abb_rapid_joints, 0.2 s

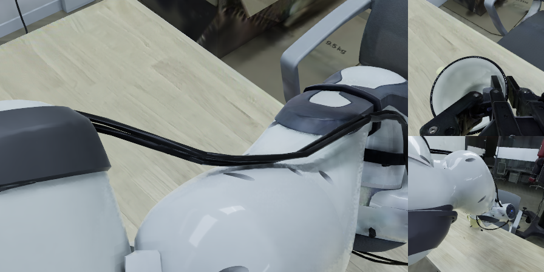R joints -41 75 42 -72 23 145 93, 801 -39 100, 45 67 -59, 69 -68 -25, 11. Camera 233 -347 770, 48 51 -72, 73 -69 0
MoveAbsJ [-40.8,75.4,41.9,-71.9,23.1,145.2,93.1], vmax, fine, tool0;
g_MoveTo 11.1;

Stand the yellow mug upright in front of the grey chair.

MoveAbsJ [-40.9,75.4,41.8,-71.8,22.9,144.1,93.2], vmax, fine, tool0;
g_MoveTo 0.1;
